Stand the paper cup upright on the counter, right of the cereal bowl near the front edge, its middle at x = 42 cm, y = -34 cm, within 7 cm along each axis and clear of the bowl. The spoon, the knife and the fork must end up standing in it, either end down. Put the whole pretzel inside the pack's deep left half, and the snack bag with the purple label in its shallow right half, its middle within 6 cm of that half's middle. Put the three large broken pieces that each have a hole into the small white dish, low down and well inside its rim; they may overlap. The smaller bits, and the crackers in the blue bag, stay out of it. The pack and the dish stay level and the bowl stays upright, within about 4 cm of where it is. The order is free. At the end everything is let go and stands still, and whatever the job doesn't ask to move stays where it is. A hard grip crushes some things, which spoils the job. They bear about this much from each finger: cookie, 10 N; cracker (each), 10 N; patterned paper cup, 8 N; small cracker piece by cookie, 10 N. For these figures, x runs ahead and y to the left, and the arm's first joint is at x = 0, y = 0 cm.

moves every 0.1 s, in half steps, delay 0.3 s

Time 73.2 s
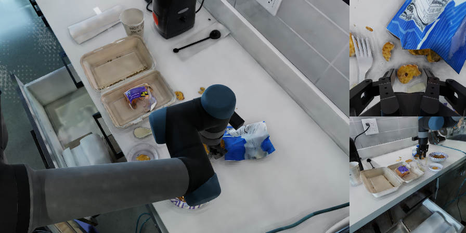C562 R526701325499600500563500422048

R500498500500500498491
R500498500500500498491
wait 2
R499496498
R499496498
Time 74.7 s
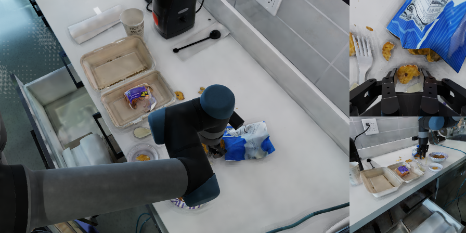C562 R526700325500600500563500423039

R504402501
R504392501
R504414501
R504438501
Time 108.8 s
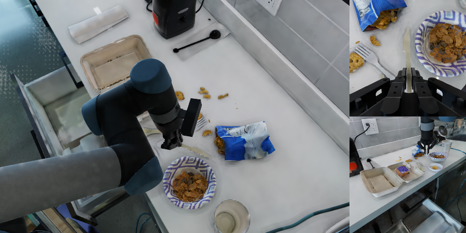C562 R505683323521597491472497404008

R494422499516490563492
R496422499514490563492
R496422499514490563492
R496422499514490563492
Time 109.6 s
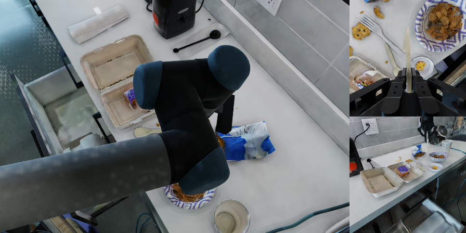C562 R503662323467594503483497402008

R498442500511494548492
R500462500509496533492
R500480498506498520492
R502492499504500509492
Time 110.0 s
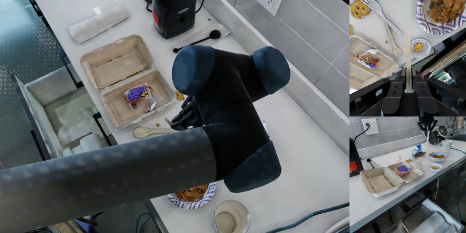C562 R503652323444583506488498401008

hold
R502502499
R502504499
R502504499
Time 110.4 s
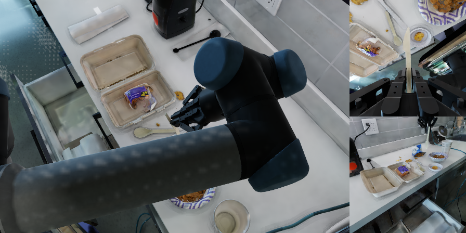C562 R502648323436576507489500401008

R502504499
hold
hold
hold
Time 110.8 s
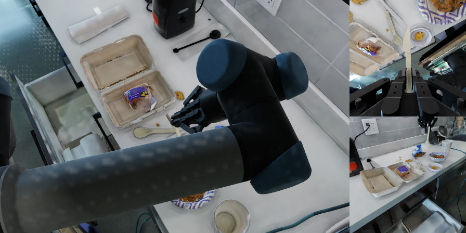C562 R503648323435576508489501401008

hold
R523494475
R576476403
R638454307498498500492
R627456320
R649444252
R608456306
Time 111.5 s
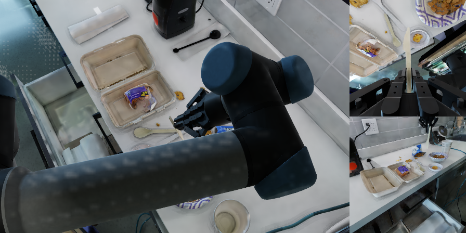C562 R506647319435576508489501401008

R606450270
R582456293
R558466341
R535478395
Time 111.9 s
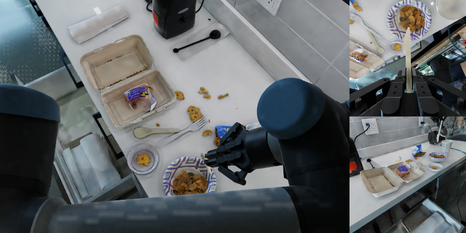C562 R523642294436576507489500401008

R518486443
R509492471
R505496487
R501498494
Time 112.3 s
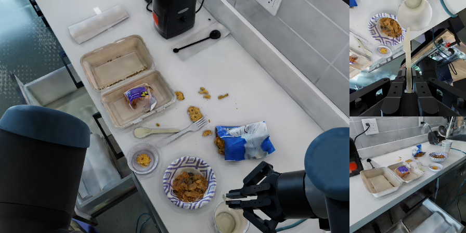C562 R531638274436576507489500401008

hold
hold
hold
hold
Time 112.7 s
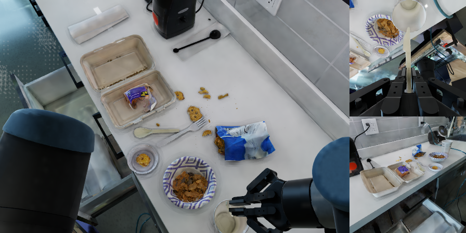C562 R532637271436576507489500401008

R501518502
R506566501
R508628502
R502682500
R491704502
R485682503
R483630502
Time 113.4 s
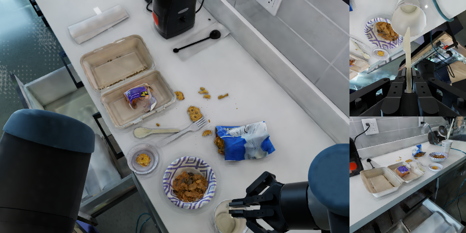C562 R533644271436576507490500401008

R485580503
R489542502
R493518503
R496506501
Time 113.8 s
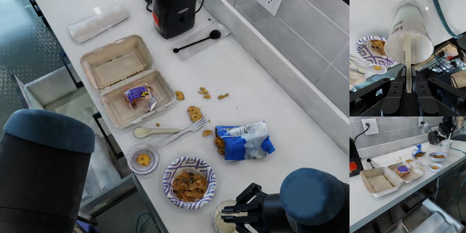C562 R532665271435576507490500401008

hold
hold
hold
hold
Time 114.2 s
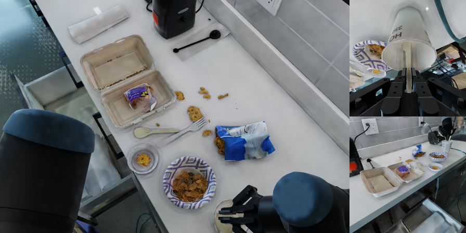C562 R532669271435576507490500401008

hold
hold
hold
hold
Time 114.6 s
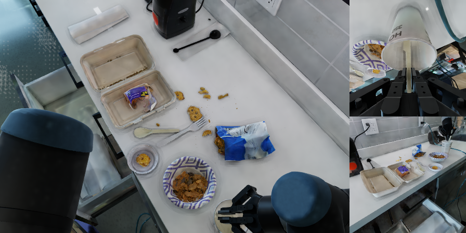C562 R531669271436576507490500401008

hold
R500500500500500502514
R502500500500500502513
R502500500500500502513
R502502500500500502513
R502504500500500500508
hold
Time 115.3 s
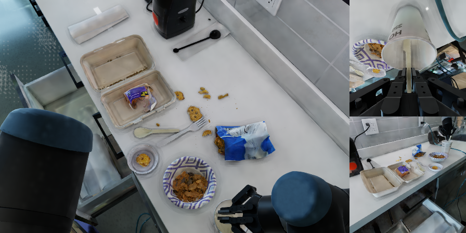C562 R531669271435576507490500401010

hold
hold
hold
hold
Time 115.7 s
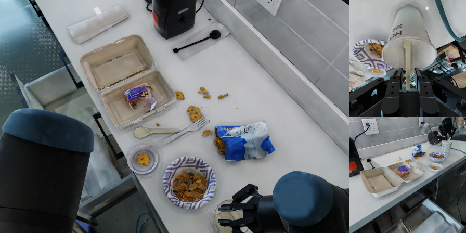C562 R531669271435576507489500401021

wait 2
R508488500
R517476498
R538454497
R555434495
R545426500
R530420505
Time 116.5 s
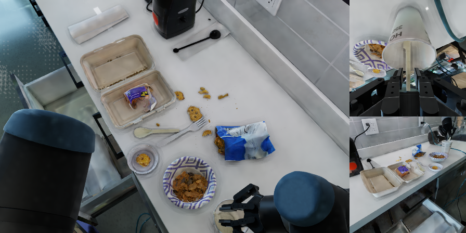C562 R532668271435576507489500401021

R500412527504494484500
R477402546507488469500
R458396566509484455500
R446392580511480443500
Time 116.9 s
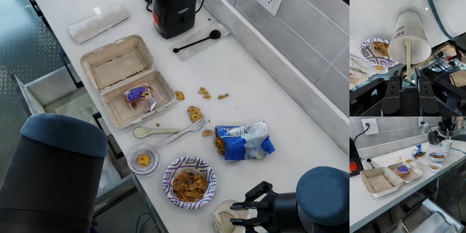C562 R537662271435576507490500401021

R436394590512480439500
R430398594513478435500
R446422573510484451500
R461446550506488465500
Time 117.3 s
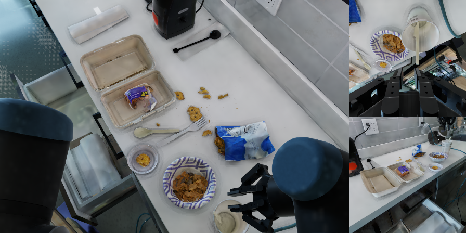C562 R534651276445583506494504400021

R477466529503492480500
R486480515502496490500
R492488506
R495490503
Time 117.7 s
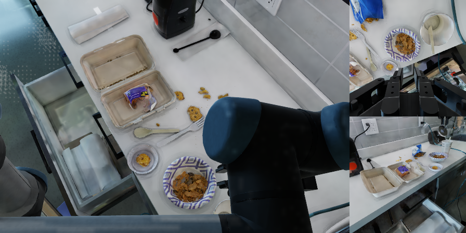C562 R527641286465593507504508400021

R498492501
R500494500
hold
hold
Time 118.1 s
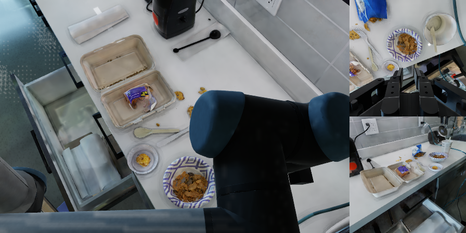C562 R526639288469595507506509401021

R502502500
R505510503499500496500
R510520511499498494500
R514534518498496489500
R518550527499494485500
R523564534498492481500
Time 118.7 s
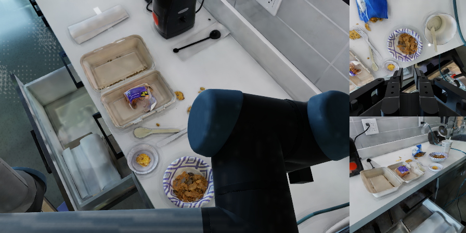C562 R526638289470595507506509401021

R525576543499492477500
R527588552500490473500
R525596557499488469500
R522602565500486465500
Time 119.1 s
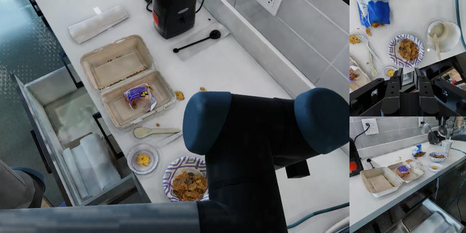C562 R527642291474596506508509401021

R516606570501486463500
R509608576503486462500
R499608580503484460500
R489608582504484458500
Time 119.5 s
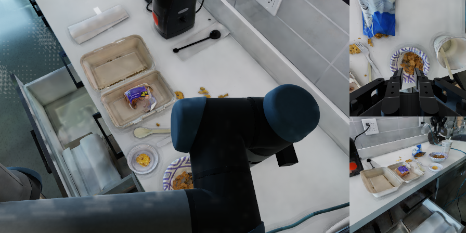C562 R531653297485599505514507401021

R478604583506484456500
R466598582506484456500
R454592580508484457500
R443584577509484455500
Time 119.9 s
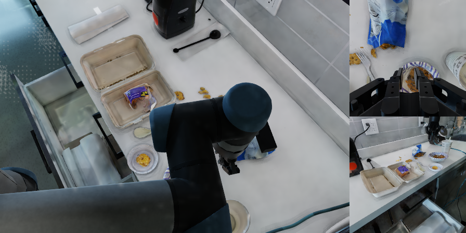C562 R532667308504600506523505403021

R434576571510484457500
R423566566510484457500
R416558560512484458500
R409548552512484460500
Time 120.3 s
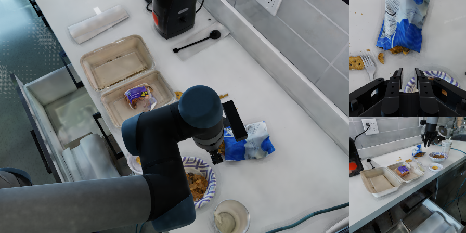C562 R527678318522597510530503405021

R405538545513486462500
R403530537513486464500
R402522530512488466500
R406516523511490470500
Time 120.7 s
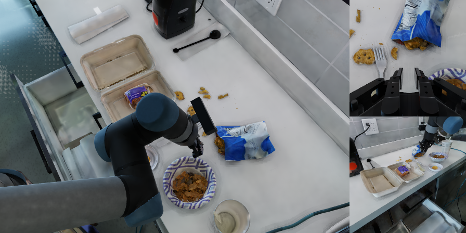C562 R518685325538591517538502407021

R411512518510490474500
R419508512509492478500
R430504508509494481500
R443502505508494485500
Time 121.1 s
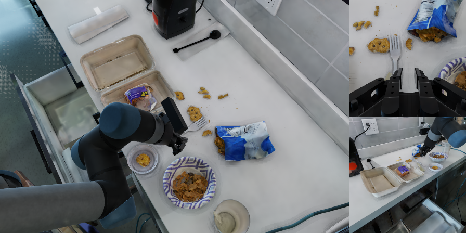C562 R508688329548585523542501409021

R458502502505496489500
R473502500504498493500
R484502500
R490502498
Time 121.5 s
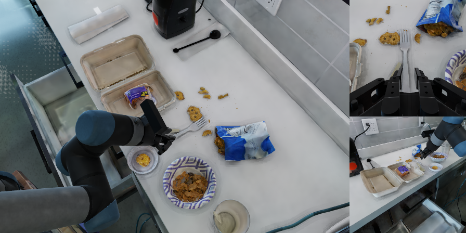C562 R498688331555578529546500411021

R494504499
R496504499
R498504500
hold
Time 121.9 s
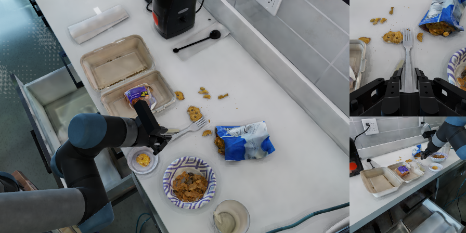C562 R496688331557577530547500412021

hold
hold
hold
hold
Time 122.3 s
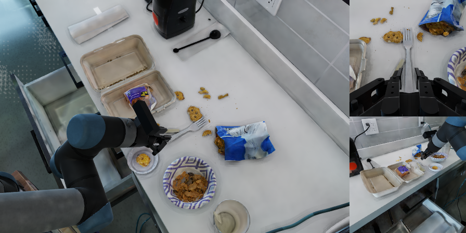C562 R495688331557576530546500411021

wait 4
R508518502
R519556509
R522576509500498500500
R520566509
R515548506
R508526502
R506512501
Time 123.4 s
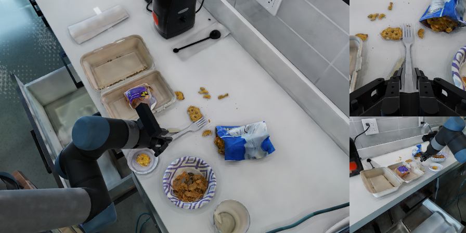C562 R497694332557577530547500412021

R504504499
hold
hold
hold
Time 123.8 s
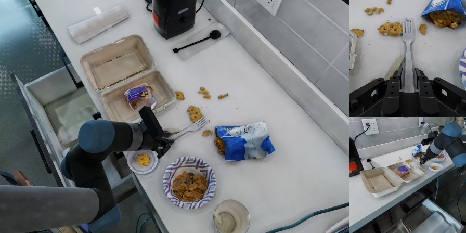C562 R498699333556577530547500412021

hold
hold
hold
hold
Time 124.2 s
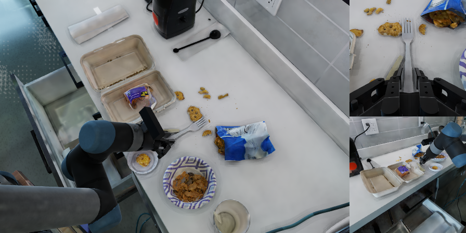C562 R498699332557577530547500412021

R498500500500500500479
R498500500500500500479
R498500500500500500479
R498500500
R498500500500500500487
R498500500500500500487
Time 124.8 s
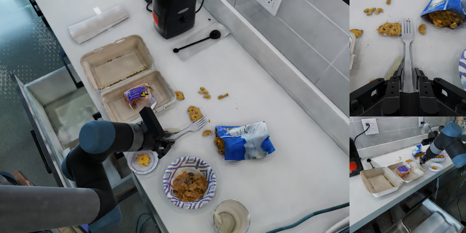C562 R498699332557577530547500412017

R500500500500500500487
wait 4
R502482499
R503466495
R513438478496504516490
R523414464493508529490
R530398450490512543490
R538388437488516553490
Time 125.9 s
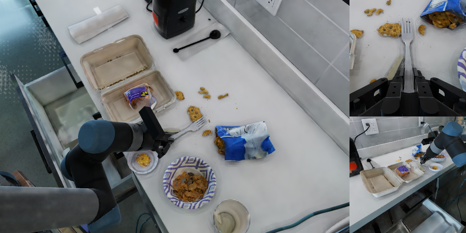C562 R498697332556577530547500412013

R540386427486518558490
R541384421486518560490
R544386418486518560490
R545386416486518560490
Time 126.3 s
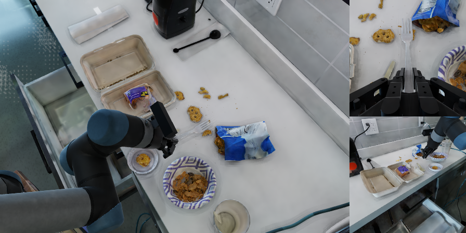C562 R502687327545586525543504410013

R547388413488518561490
R548390411487518563490
R550392411487518563490
R550396409487518563490
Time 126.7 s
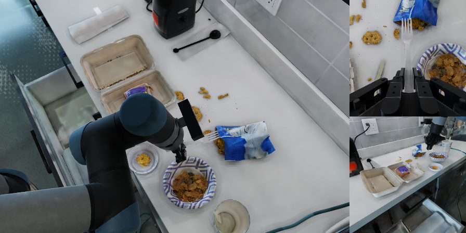C562 R507674317523596516534508406013

R550398409485518562490
R552398410485518562490
R553400408485518562490
R553400408485518562490
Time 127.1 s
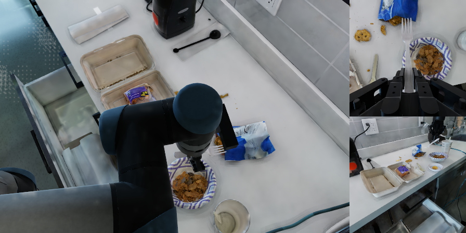C562 R513661307498599510525510404013

R555402406485520562490
R555404406485520562490
R555404406485520562490
R555404406485518562490
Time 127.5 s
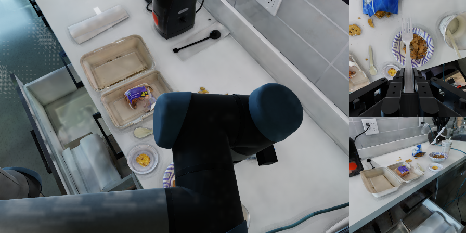C562 R518651297476597505516509402013

R556406404485518562490
R556406404485518562490
R542430426488514549490
R529454449492510533490
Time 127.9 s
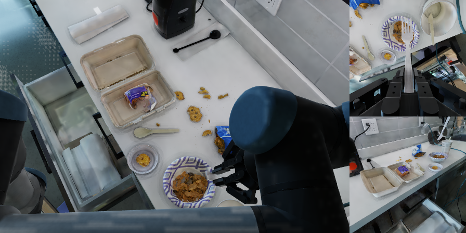C562 R526637285449586502505505400013

R517476471495506519490
R510490486498504510490
R506498493
R505500495
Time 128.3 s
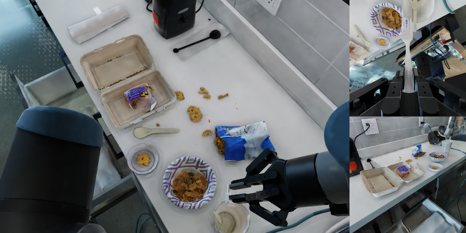C562 R531628276432574502498501400013

R503502497
hold
hold
hold
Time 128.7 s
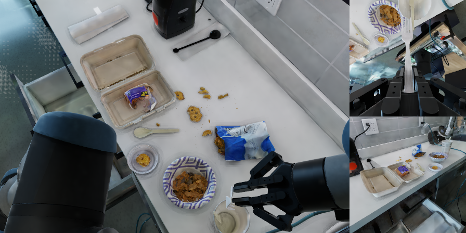C562 R532627274430571502497500400013

hold
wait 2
R502516499
R514556493
R522612485
